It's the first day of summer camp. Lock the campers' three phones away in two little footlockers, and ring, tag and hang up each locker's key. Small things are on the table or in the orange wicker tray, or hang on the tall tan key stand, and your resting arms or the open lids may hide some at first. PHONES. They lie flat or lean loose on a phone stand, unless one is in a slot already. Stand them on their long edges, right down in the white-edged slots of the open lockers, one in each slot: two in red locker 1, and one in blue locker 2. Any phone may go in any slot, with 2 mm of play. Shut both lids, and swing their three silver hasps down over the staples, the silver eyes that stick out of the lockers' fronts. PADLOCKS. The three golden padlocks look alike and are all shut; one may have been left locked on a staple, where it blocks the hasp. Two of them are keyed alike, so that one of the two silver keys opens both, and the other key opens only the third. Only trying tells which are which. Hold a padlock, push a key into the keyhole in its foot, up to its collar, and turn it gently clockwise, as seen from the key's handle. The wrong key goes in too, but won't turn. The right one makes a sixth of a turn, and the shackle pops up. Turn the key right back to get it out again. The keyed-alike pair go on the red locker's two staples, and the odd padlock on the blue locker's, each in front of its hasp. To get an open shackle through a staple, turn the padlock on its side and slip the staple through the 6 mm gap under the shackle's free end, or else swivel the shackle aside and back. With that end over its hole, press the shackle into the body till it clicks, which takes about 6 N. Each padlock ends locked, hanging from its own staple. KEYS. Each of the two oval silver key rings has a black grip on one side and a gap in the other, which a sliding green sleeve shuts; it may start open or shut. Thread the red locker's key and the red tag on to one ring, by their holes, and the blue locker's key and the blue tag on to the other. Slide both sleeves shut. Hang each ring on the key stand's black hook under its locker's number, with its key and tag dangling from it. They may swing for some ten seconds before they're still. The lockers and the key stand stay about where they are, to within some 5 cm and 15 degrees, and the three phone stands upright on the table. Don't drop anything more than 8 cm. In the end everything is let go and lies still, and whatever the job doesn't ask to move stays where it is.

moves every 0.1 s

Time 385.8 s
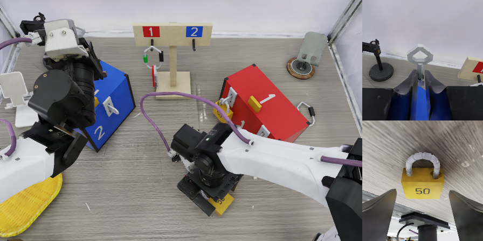C561 R527672288505600495567501574077 L449605359485487598599491514010

R504516495
R503513496
R503510496
R503508496
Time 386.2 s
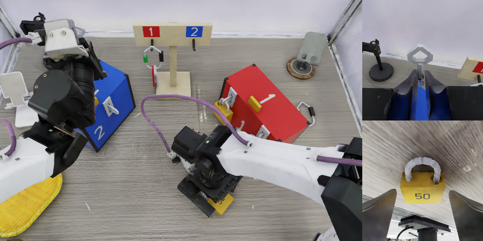C561 R527674288505600495567501574077 L449605359485487598599491514010

R504508496
R504508495
R505507495
R504506495
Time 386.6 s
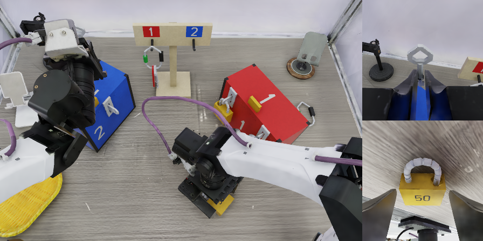C561 R528675288505600495567500574077 L449605359485487598599491514010

R502504498
hold
hold
hold
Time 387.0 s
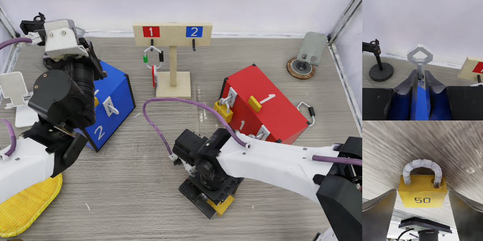C561 R528676288506600494568500573077 L449605359485487598599491514010

hold
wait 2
R501501499
R500501499500500500460
R500501500500500500460
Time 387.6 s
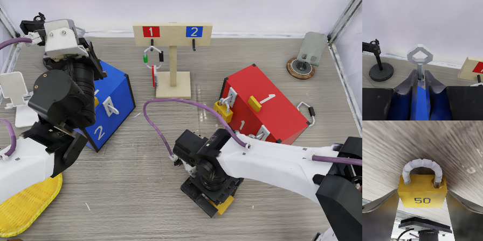C561 R529676287506600494568500573060 L449605359485487598599491514010

R499500501500500500460
R499500501500500500460
R499500501500500500460
R499500501500500500460
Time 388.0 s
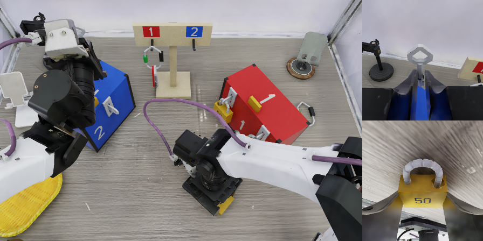C561 R529676287506600494568500573053 L449605359485487598599491514010

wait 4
R499494501 L505500494502502501491
R499489501 L511500488503503503491
R498480501500501501490 L519500476507506506491
R497471502500501502490 L525500465509508508491
R497467502500501503490 L524498464510508509491
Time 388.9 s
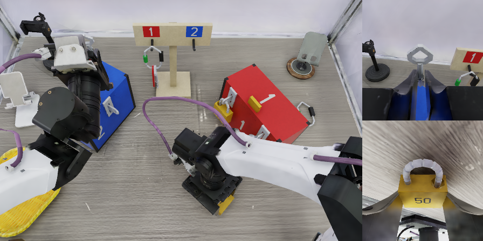C561 R529675287507600494568500573053 L453606354491484598599494508010

R496464502500503506490 L522492462512508509491
R495462502499505510490 L520489462514508509491
R494461502499507512490 L520492461513508510491
R491461503498509516490 L521491460514510511491
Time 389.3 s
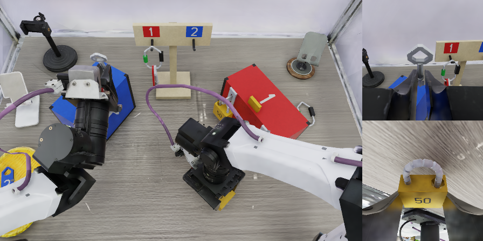C561 R528669289503600494570503571053 L461605343503473596600502498010

R489462502497510518490 L520490458515510511491
R489465501497509518490 L517491462514510510491
R487464502497510520490 L518490460515511511491
R484462502497511522490 L518489459516512512491
